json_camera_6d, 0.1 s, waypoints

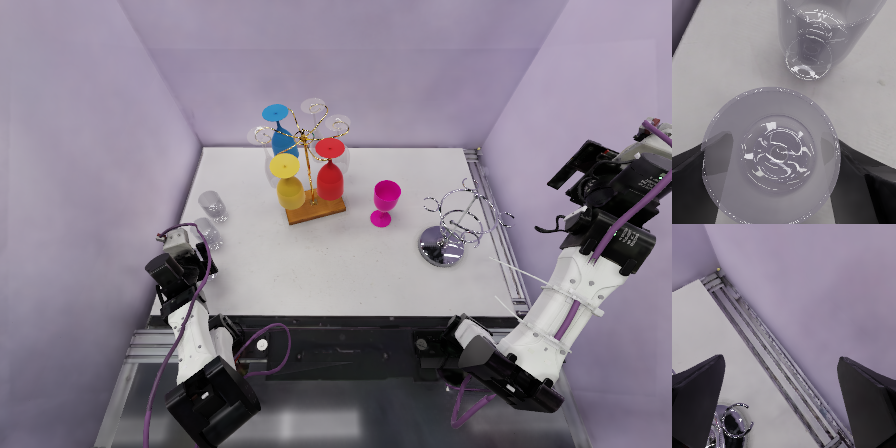R 511 -86 560, 58 -53 62, 80 52 -30, 85. L -417 113 837, -30 -44 85, 93 -32 16, 67. Camera 858, 0 -51 -86
{"right": {"position": [0.511, -0.086, 0.560], "rotation": [0.164, -0.666, -0.728, 0.801, 0.520, -0.296], "gripper": 0.085}, "left": {"position": [-0.417, 0.113, 0.837], "rotation": [-0.199, -0.840, -0.505, 0.933, -0.320, 0.165], "gripper": 0.067}}

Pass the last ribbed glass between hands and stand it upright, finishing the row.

{"right": {"position": [0.512, -0.087, 0.560], "rotation": [0.161, -0.662, -0.732, 0.798, 0.524, -0.298], "gripper": 0.085}, "left": {"position": [-0.419, 0.114, 0.837], "rotation": [-0.197, -0.845, -0.497, 0.929, -0.322, 0.179], "gripper": 0.056}}
